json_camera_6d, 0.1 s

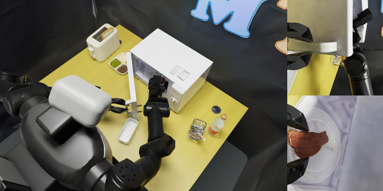R 105 -102 1348, 22 -49 84, 97 21 -13, 66. L -95 67 1169, 94 20 28, -3 86 -50, 23. Camera 1194, -1 -50 -86
{"right": {"position": [0.105, -0.102, 1.348], "rotation": [0.116, -0.844, -0.523, 0.969, 0.212, -0.126], "gripper": 0.066}, "left": {"position": [-0.095, 0.067, 1.169], "rotation": [0.343, -0.463, -0.817, -0.029, 0.864, -0.502], "gripper": 0.023}}

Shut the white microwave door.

{"right": {"position": [0.106, -0.103, 1.351], "rotation": [0.113, -0.844, -0.524, 0.969, 0.210, -0.131], "gripper": 0.026}, "left": {"position": [-0.095, 0.067, 1.169], "rotation": [0.343, -0.462, -0.818, -0.030, 0.865, -0.501], "gripper": 0.000}}
